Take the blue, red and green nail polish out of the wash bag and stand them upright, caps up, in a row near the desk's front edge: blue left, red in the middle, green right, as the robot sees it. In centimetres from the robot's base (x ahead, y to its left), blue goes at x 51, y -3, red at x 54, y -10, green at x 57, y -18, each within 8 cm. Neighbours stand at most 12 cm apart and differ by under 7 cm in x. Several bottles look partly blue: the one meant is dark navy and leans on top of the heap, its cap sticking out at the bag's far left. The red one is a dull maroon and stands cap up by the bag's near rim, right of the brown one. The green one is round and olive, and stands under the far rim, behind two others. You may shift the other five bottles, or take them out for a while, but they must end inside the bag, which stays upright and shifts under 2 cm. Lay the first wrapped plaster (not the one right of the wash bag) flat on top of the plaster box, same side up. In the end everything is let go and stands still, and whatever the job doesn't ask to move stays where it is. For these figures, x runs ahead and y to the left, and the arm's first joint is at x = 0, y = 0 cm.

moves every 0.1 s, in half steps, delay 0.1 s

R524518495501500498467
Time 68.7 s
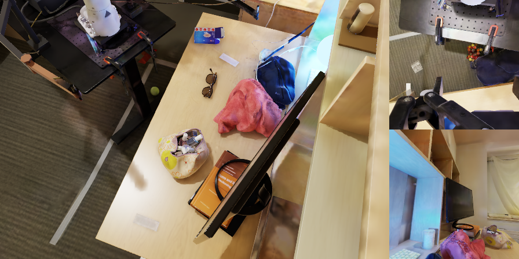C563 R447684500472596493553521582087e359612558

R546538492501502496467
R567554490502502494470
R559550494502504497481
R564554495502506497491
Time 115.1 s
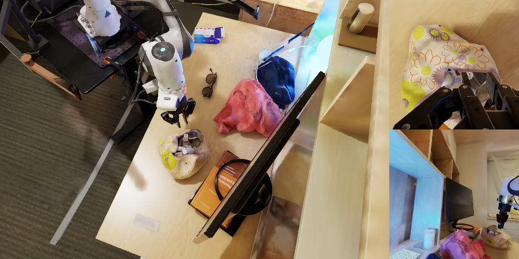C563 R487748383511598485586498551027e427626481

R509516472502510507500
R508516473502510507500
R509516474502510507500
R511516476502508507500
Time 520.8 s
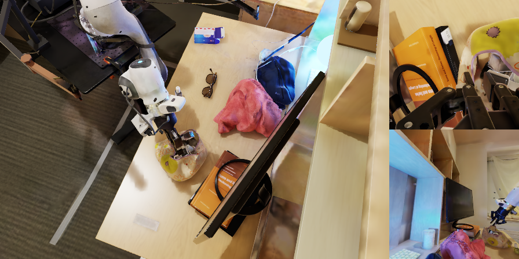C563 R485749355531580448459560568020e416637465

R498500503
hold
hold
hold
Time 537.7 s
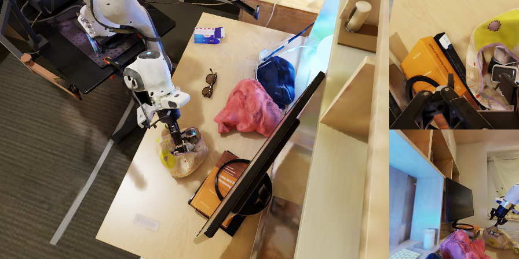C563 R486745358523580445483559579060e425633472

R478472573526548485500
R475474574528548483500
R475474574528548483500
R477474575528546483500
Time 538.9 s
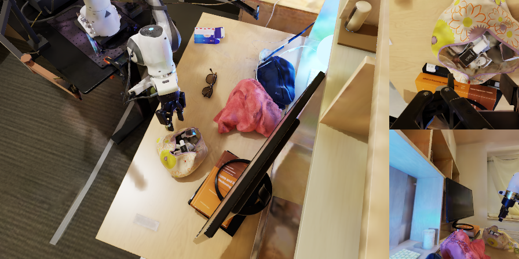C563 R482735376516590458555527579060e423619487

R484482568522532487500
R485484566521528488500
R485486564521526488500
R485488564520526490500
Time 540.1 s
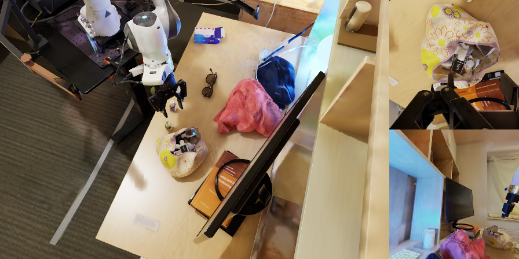C563 R480729386518593467583504556060e419613494

R493498542511504498500
R493500540510502500500
R494500538510500500500
R495498534508500499500
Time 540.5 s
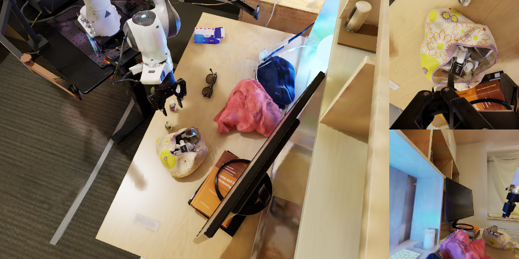C563 R480729388518593469584502554060e418612495

R498496523
R496496512
R498498503
hold
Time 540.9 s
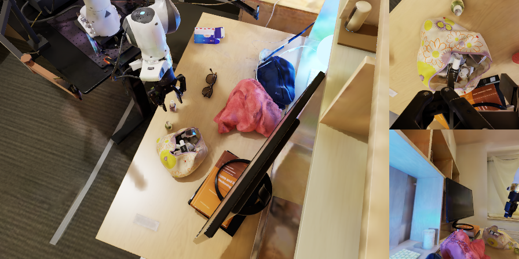C563 R479729392518594472585499553060e417611497

R499504494
R502504494
R502504494
R502504494
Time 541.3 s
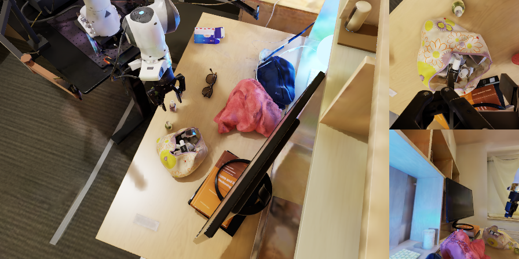C563 R479729392518594472584500554060e417610497

R502502494
R502502494
R502502494
R502502494
R502502494
R502502494
R502502494
R502500494
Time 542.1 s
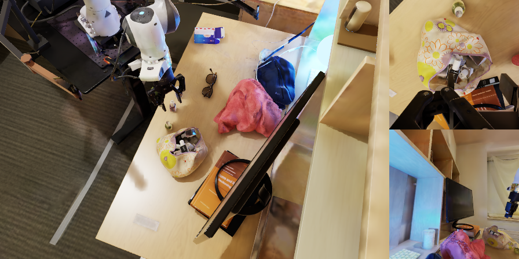C563 R479729392518594472584500554060e417611497

R502500494
R501498496
R502500497
R501500498
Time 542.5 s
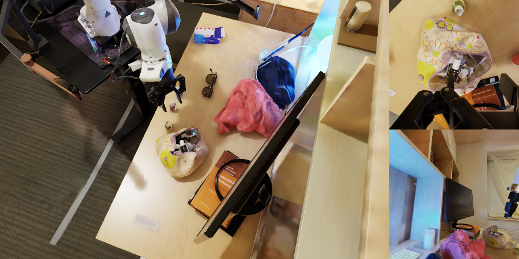C563 R479729391518594472584500554060e417611497

hold
hold
hold
hold
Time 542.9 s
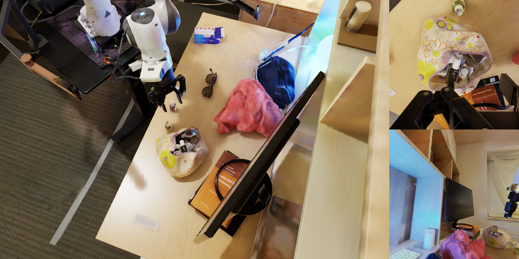C563 R479729391518594472584500554060e417611497

hold
hold
hold
hold
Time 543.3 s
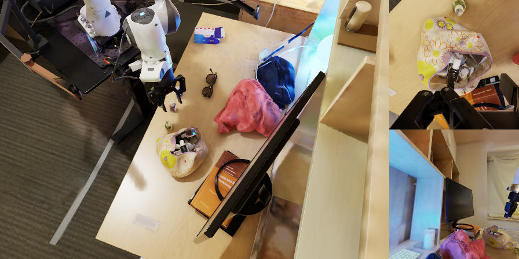C563 R479729391518594472584500554060e417611497

hold
hold
hold
hold
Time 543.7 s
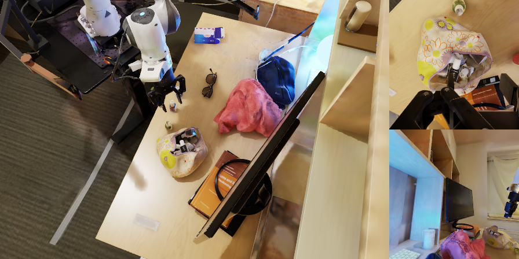C563 R479729391518594472584500554060e417611497

done
